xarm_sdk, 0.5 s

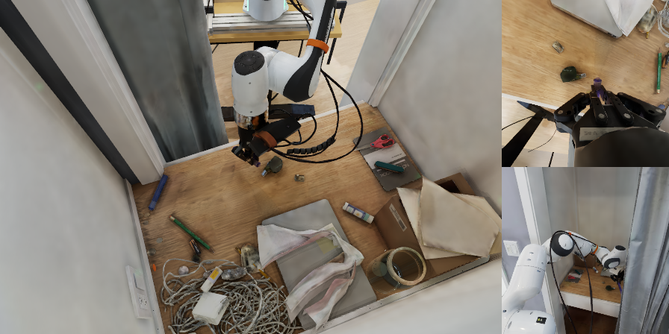R 719 -97 94, 19 1 -98, 61 -79 11, 17. Camera 1199 -128 993, -45 2 -89, 6 100 0
arm.set_servo_cartesian([719.4, -97.0, 94.1, 173.8, -8.8, 38.5])
arm.set_gripper_position(167)

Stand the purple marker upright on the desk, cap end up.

arm.set_servo_cartesian([700.5, -16.7, 108.7, 177.6, -17.9, 45.4])
arm.set_gripper_position(0)
